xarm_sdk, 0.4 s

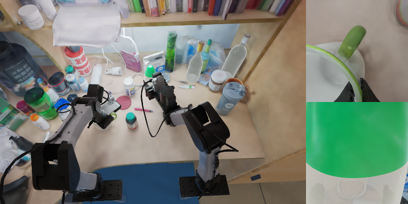R 472 -16 159, 91 41 -12, 41 -91 0, 61. L 292 200 92, 20 -6 -98, -68 -73 -9, 8. Camera -88 -14 897, 51 -1 -86, -4 -100 -1
right.set_servo_cartesian([472.3, -15.8, 159.1, 178.5, -83.4, 25.7])
right.set_gripper_position(549)
left.set_servo_cartesian([292.2, 200.3, 92.1, -174.4, -10.9, -44.0])
left.set_gripper_position(76)

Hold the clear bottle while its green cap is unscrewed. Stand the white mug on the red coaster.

right.set_servo_cartesian([470.9, -16.7, 174.0, 181.4, -83.7, 22.8])
right.set_gripper_position(364)
left.set_servo_cartesian([302.4, 199.0, 115.3, -172.2, -14.0, -44.6])
left.set_gripper_position(0)
